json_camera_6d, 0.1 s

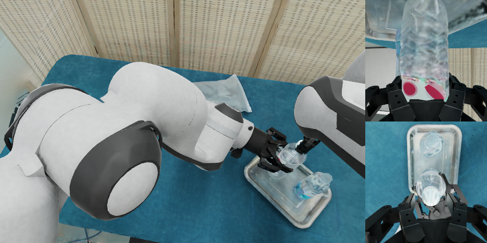R 331 55 620, 0 51 86, -73 58 -35, 52. L 330 117 722, 88 47 6, 39 -79 48, 60. Camera 796, 0 -51 -86
{"right": {"position": [0.331, 0.055, 0.620], "rotation": [0.681, 0.629, -0.375, -0.732, 0.584, -0.350], "gripper": 0.052}, "left": {"position": [0.330, 0.117, 0.722], "rotation": [-0.269, 0.399, 0.876, 0.386, -0.789, 0.478], "gripper": 0.060}}

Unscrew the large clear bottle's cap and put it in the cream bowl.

{"right": {"position": [0.330, 0.059, 0.628], "rotation": [0.681, 0.629, -0.374, -0.732, 0.585, -0.350], "gripper": 0.012}, "left": {"position": [0.331, 0.118, 0.727], "rotation": [-0.268, 0.398, 0.877, 0.380, -0.793, 0.476], "gripper": 0.021}}
